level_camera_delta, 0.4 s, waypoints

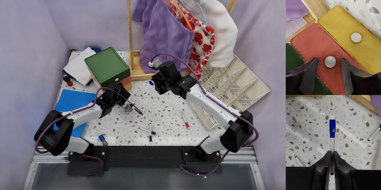R 74 757 469, -41 72 57, 82 1 58, 8. L -137 850 524, 30 61 73, -55 74 -39, 46. Camera 968, 0 87 49, 100 0 0

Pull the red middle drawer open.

R500501499499500500492 L500502500499500501499
